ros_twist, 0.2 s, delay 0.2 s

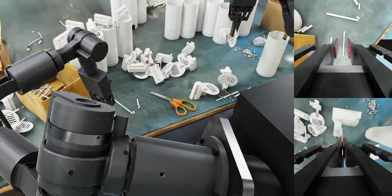R 554 -329 221, 1 4 -100, -34 -94 -5, 1. L 503 252 58, 10 -17 -98, -86 -52 0, 21. Camera -212 421 817, 65 -30 -69, -42 -91 0

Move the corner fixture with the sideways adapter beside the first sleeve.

right_twist: {linear: {x: -0.091, y: -0.112, z: -0.095}, angular: {x: -0.01, y: -0.04, z: 1.45}}
right_gripper: {position: 0.000}
left_twist: {linear: {x: 0.000, y: 0.000, z: 0.000}, angular: {x: 0.00, y: 0.00, z: 0.00}}
left_gripper: {position: 0.022}
